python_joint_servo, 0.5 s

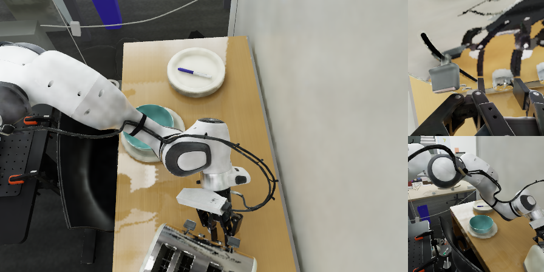R joints -3 73 -20 -57 -39 133 -34, 754 -335 69, 4 -75 -66, -77 40 -50, 42. Camera 692 -448 930, 4 46 -89, 100 -7 1
arm.servo_j([-0.048, 1.278, -0.353, -1.003, -0.680, 2.315, -0.597])
arm.gripper.move(0.042)

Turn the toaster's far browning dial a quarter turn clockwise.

arm.servo_j([-0.045, 1.314, -0.359, -0.974, -0.678, 2.311, -0.589])
